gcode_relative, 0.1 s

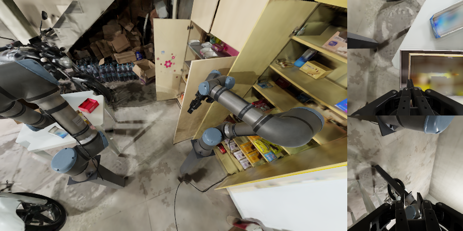R 181 -309 475, -49 61 -62, -74 8 66, 30. L 426 590 141, 0 0 -100, 78 62 0, 2. Camera -274 -24 1078, 57 -21 -79, -21 -97 11

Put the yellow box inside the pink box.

T1 G91 G1 X0.0 Y0.0 Z0.0 A0.0 B0.0 C0.0 S29.9
T2 G91 G1 X0.2 Y-0.1 Z-4.8 A0.0 B0.0 C0.0 S0.0
